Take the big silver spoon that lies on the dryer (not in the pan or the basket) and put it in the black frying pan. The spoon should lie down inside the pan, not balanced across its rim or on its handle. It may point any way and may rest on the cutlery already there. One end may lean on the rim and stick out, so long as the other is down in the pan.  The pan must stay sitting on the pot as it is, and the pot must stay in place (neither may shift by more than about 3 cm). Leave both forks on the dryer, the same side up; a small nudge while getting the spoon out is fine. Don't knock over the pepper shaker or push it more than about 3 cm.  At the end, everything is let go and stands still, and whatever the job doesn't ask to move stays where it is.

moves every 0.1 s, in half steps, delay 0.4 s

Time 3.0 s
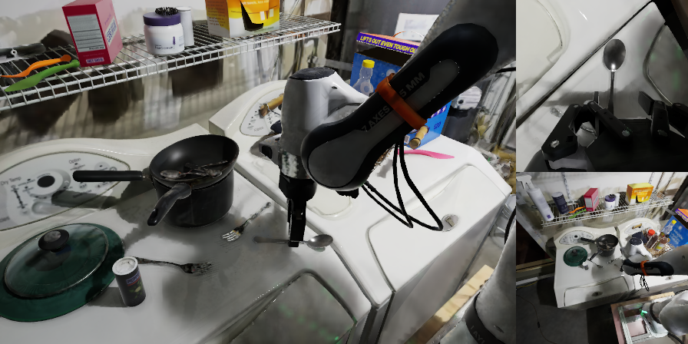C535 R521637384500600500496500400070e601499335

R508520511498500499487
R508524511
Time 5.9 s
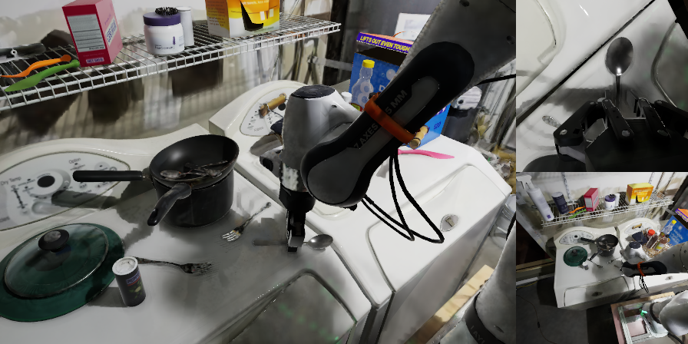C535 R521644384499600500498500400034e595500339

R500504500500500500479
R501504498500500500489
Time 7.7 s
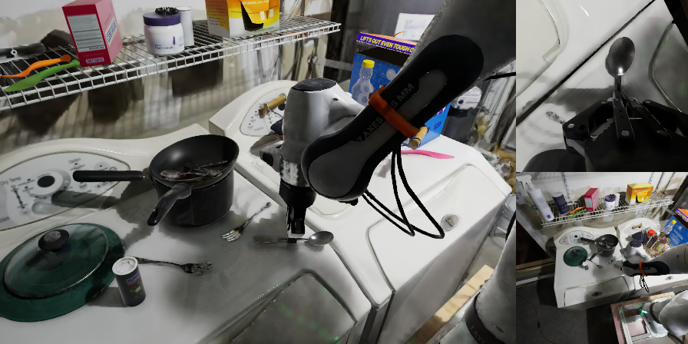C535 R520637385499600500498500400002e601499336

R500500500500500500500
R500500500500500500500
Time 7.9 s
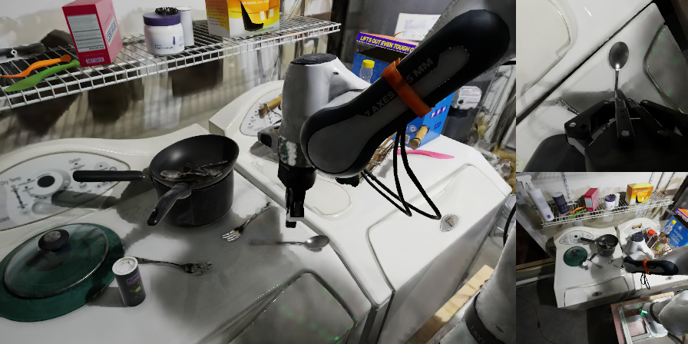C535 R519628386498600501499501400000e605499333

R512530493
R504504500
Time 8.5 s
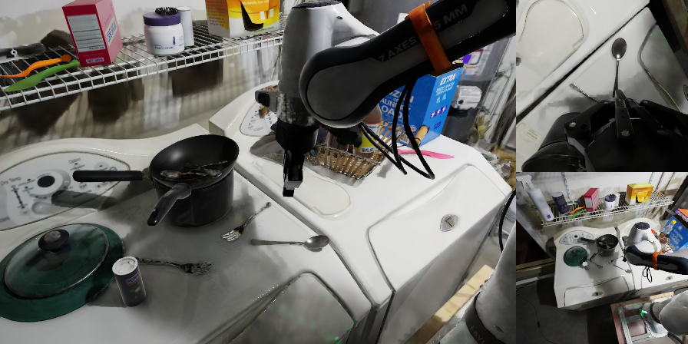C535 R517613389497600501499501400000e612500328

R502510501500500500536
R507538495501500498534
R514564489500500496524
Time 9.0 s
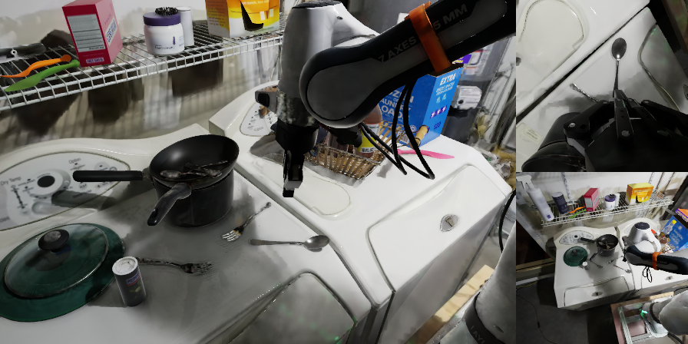C535 R517613389496600501499501400012e612500328

R519600483498500495500
R516594485
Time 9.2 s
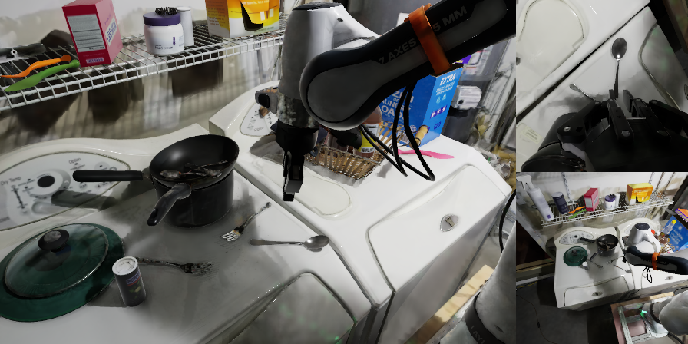C535 R517615388496600501499501400027e612500329

R509580491
R504572495
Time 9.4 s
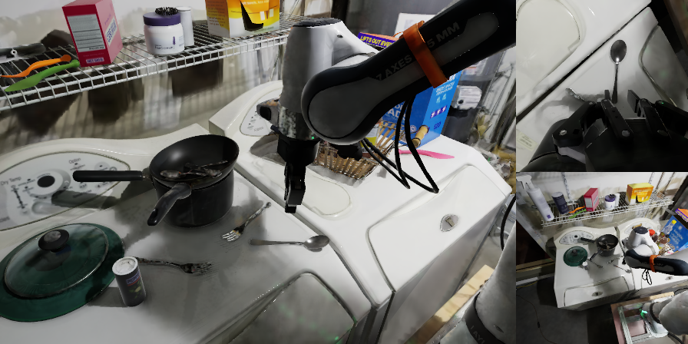C535 R519621387497600501499501400036e610499330

R501558498
R500550500
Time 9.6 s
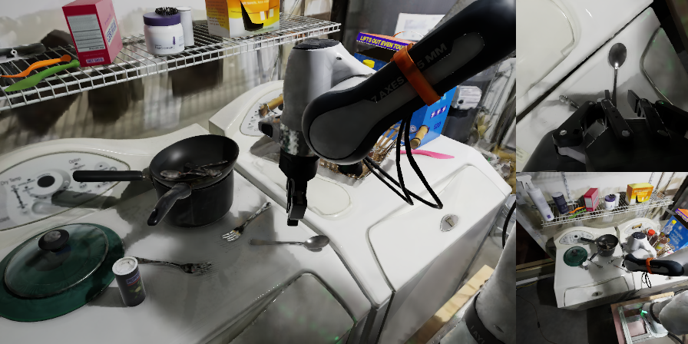C535 R520628385498600500500500400036e607499332

R500538500
R500530500
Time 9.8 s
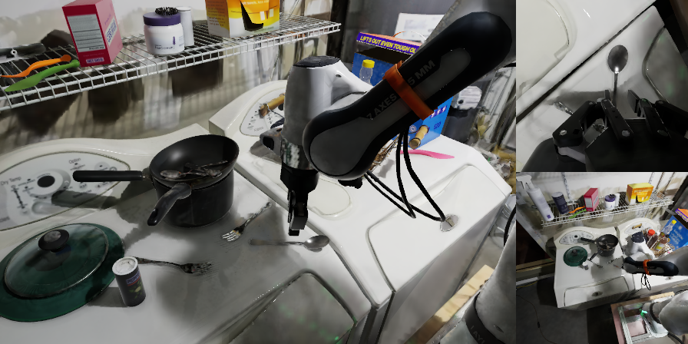C535 R521634385499600500500500400036e603499334

R500518500
R501512498
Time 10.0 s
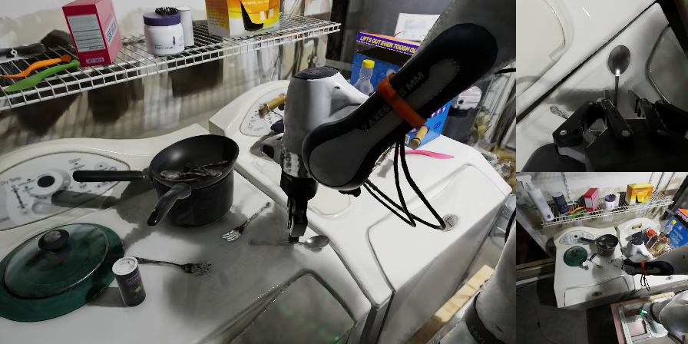C535 R521638385499600500500500400036e601499336

R501506498
R501504498
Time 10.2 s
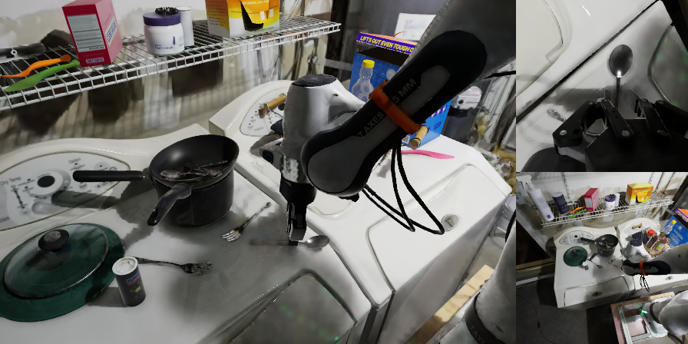C535 R521641385499600500500500400036e598500337

R501504498
R501504498
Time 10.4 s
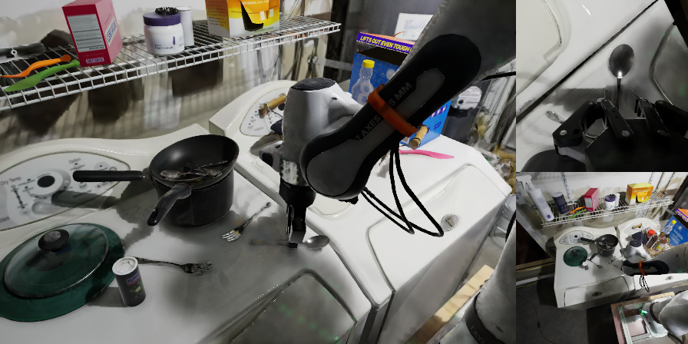C535 R521641385499600500500500400036e597500338

R501504498
R500504500
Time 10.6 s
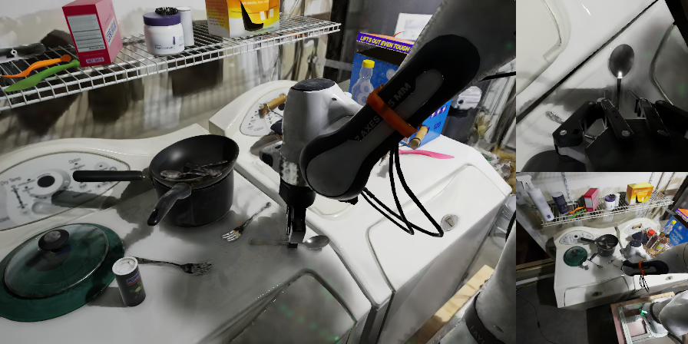C535 R521642385499600500500500400036e597500338

hold
hold
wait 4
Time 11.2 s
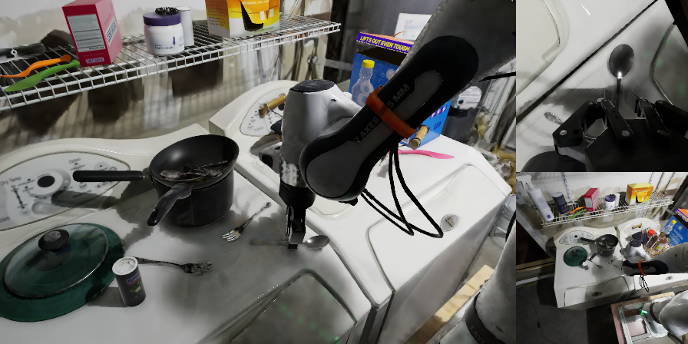C535 R521642385499600500499500400036e597500338

R503504499501500498493
R505510498501500498493
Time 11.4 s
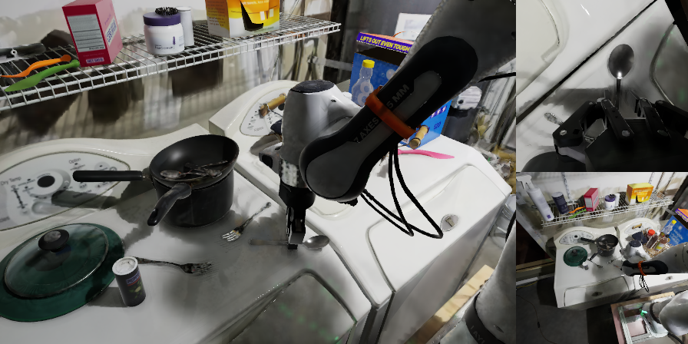C535 R521642385499600500499500400036e597500338

R505512498501500498495
R505514498
R503512499
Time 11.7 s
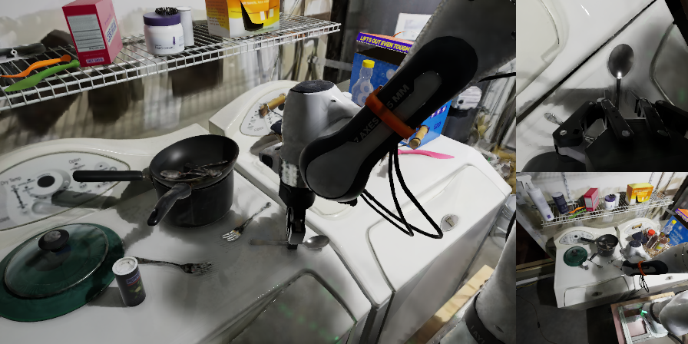C535 R521642385499600500499500400035e596500338

R503512499
R502510501
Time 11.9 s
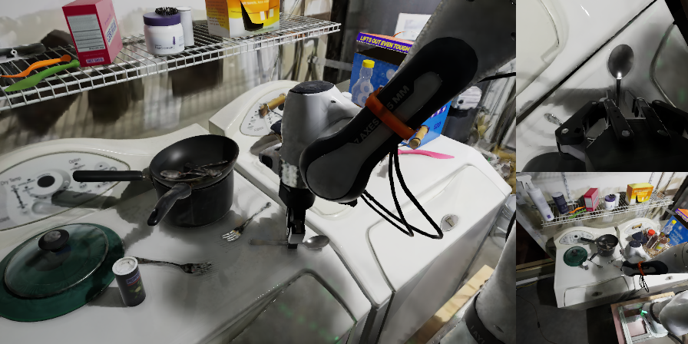C535 R521643384500600500499500400029e596500338

R502508501
R503508499
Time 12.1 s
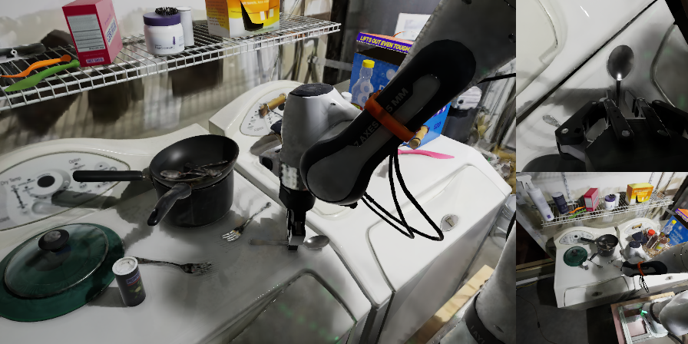C535 R521644384500600500499500400030e596500339

R500500500
hold
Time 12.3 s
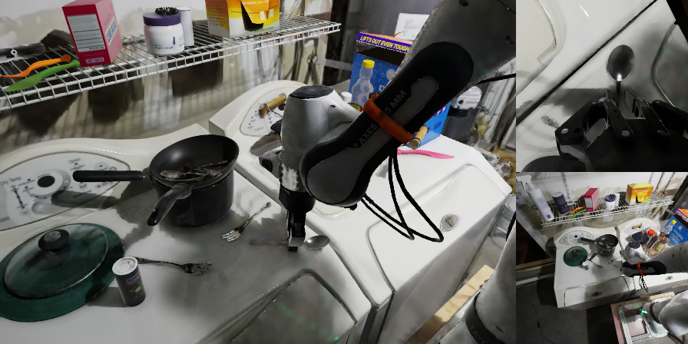C535 R521644384500600500499500400030e595500339

hold
hold
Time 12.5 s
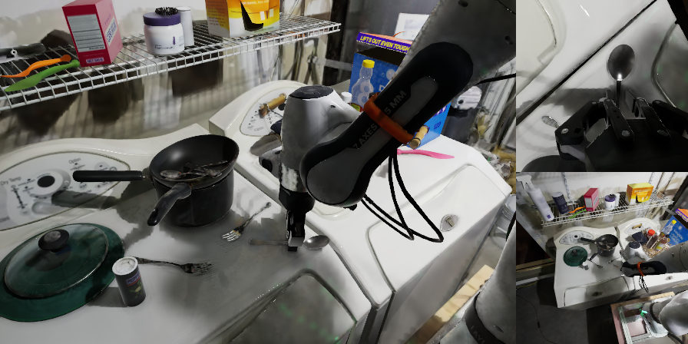C535 R521644384500600500499500400030e595500339

R500500500500500500470
R500500500500500500470
R500500500500500500472
R503500499500500500483
R503500499500500500493
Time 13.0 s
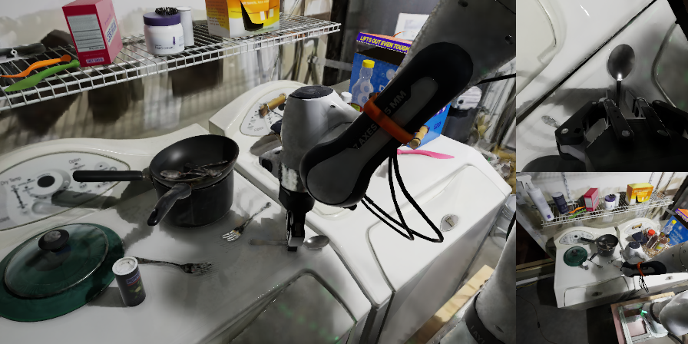C535 R521644384499600500499500400028e595500339

R503500499500500500494
R503500499500500500494
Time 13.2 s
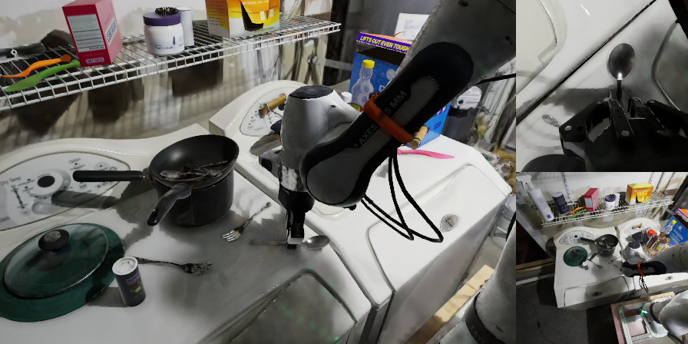C535 R521644384499600500499500400007e595500339

hold
R503492499
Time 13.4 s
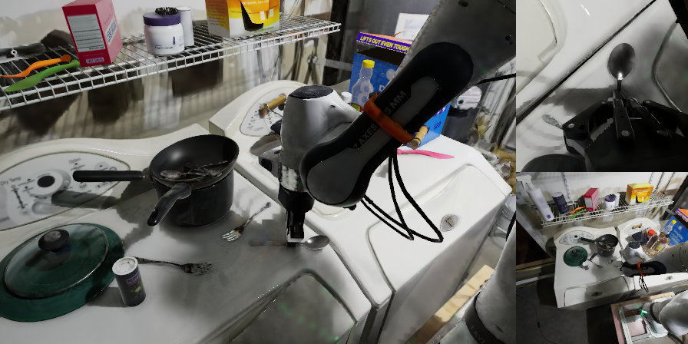C535 R521644384499600500499500400006e595500339

R503482499
R504462502
R505440504
R506410510
R507386517500498500494
R507362528500496500494
R507346537500492500494
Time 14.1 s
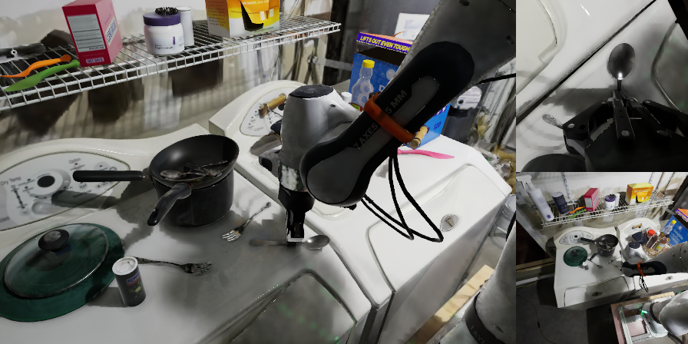C535 R521643384499600500499500400006e596500338

R499334548500488500494
R489330555500486500494
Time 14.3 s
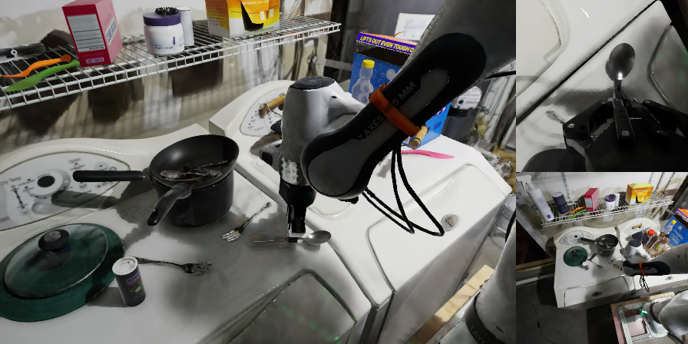C535 R521637384500600500499500400006e601499335

R468338562498484499494
R449348569498484499494
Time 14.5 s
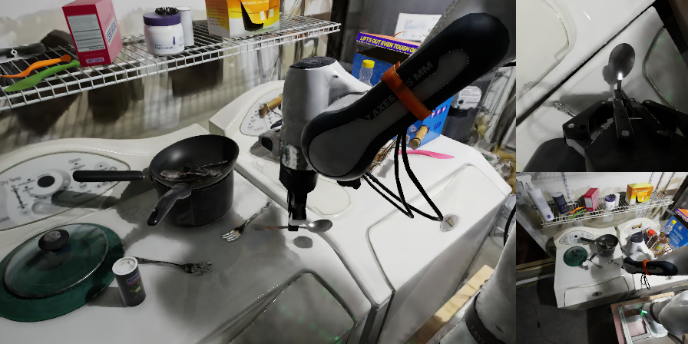C535 R521628386500600501499501400006e606499332

R422372576496482498494
R399396582495482496494
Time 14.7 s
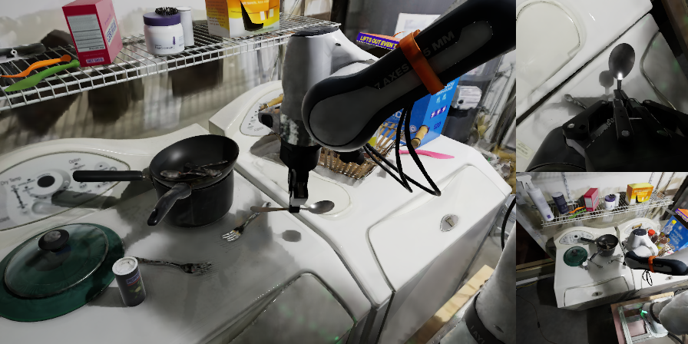C535 R520616389500600501502501400006e611500329

R375434586495482496494
R356464589495482493494
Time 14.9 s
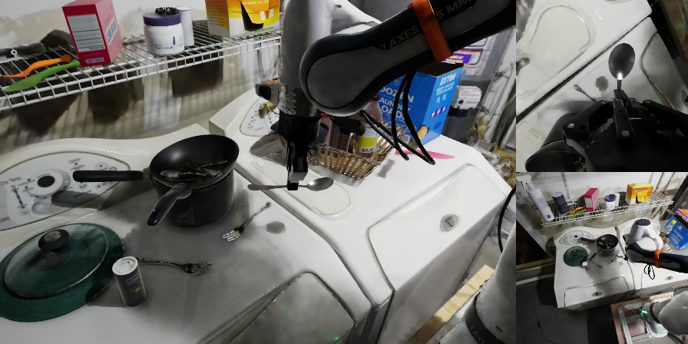C535 R517604393499600502505502400006e612500328

R342498584495484493494
R337518577493484492494
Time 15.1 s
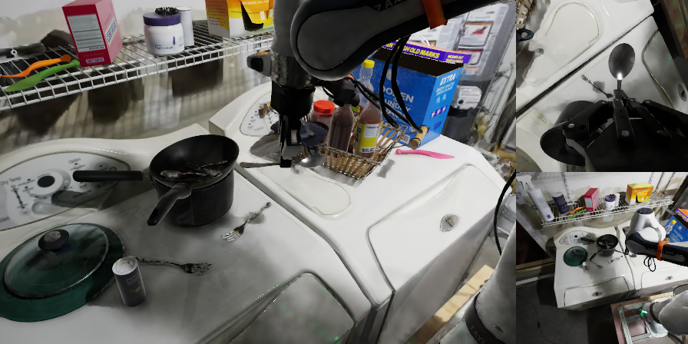C535 R512595397498600502508503400006e610499330

R343536569494486495494
R352546560494488495494
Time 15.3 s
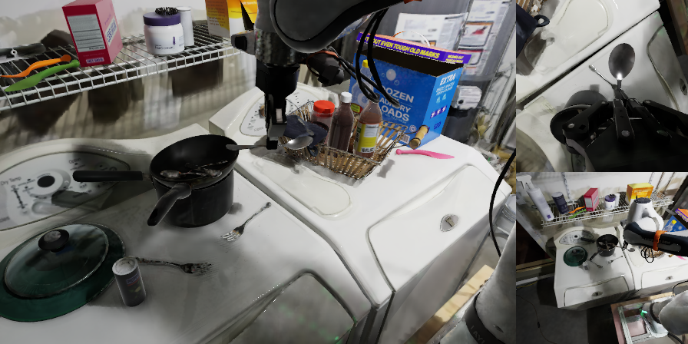C535 R506591401498600503510503401006e605499334

R374550551495492497494
R391550543495492497494
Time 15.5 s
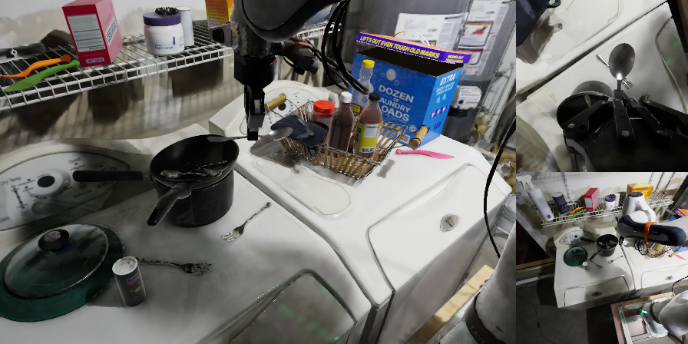C535 R493591408499600502514503401006e593501341

R417548534495494497494
R437544525496496498494
